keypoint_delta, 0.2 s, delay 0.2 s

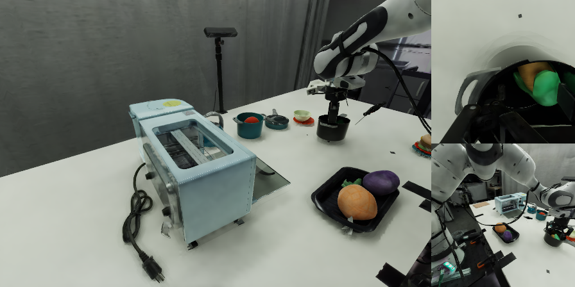R 465 398 786, 8 100 -4, 45 0 89, 60. Camera 457, -1 52 86, 100 3 0

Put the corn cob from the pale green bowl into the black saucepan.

R499495497498501495503501502
